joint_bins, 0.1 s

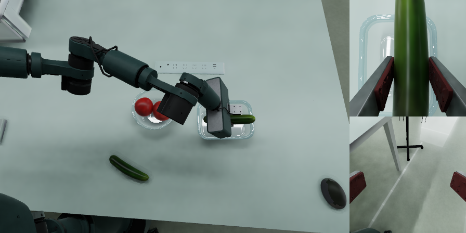R joints 74 -84 69 133 -20 -63 -157, 319 -413 106, 78 1 -62, -1 -100 -2, 86. L joints -151 -100 154 -56 -30 70 -32, 638 87 131, 40 -19 -89, -43 -90 0, 30. Camera 427 -43 762, 9 32 -94, 91 -42 -6

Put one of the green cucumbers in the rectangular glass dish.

128 128 128 128 128 128 128 255 130 128 128 129 130 126 128 56
